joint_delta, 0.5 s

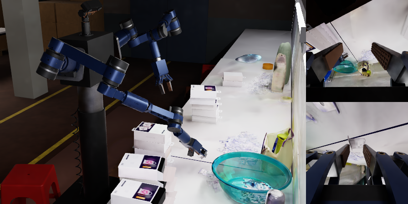R joints -21 78 -41 -35 -27 -68, 615 -51 63, 27 67 -69, -93 38 1, 31. L joints -17 40 -119 93 -70 -70, 351 170 303, 35 -13 -93, 35 94 0, 61. Camera 934 -1679 946, -32 88 -34, 94 34 0

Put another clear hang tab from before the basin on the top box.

R598251204496387490496 L500500500500500500498
